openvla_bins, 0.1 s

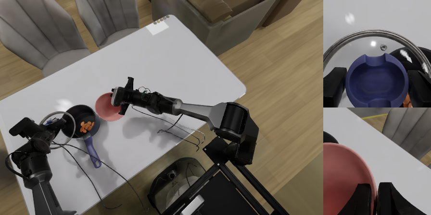R -202 -61 643, -85 -20 50, 23 -97 0, 5. L -457 84 613, -43 -20 88, 74 -64 22, 58. Camera 779, 1 -34 -94

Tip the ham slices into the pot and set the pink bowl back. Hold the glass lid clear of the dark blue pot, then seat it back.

131 130 137 116 133 134 0 135 122 131 128 130 132 47
